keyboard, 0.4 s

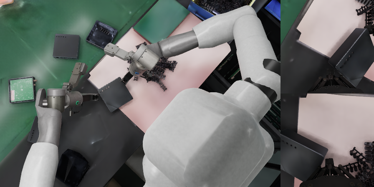R -65 1110 243, -33 94 -9, 51 26 82, 0. L -183 1112 172, 39 90 21, 92 -37 -13, 0. Camera 1154, 0 99 16, 100 0 0

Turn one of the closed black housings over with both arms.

R> a23 r22 w2 i9 q8 j8 L> a13 r22 s12 i9 q8 j7
